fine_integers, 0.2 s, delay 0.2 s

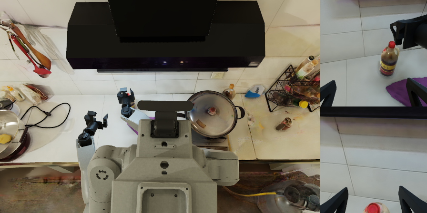R 589 274 313, 96 18 -22, 18 -98 -1, 65. L 380 406 353, 93 -15 -35, -16 -99 -1, 89. Camera -155 4 1459, 48 2 -88, 3 -100 -1
58901,27408,31326,-23535,-2109,-18841,6520,37993,40632,35326,25008,-2120,17463,8897

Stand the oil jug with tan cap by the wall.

56917,18968,36399,-23670,-1947,-19087,6570,38055,40910,35489,24992,-2069,17522,8897
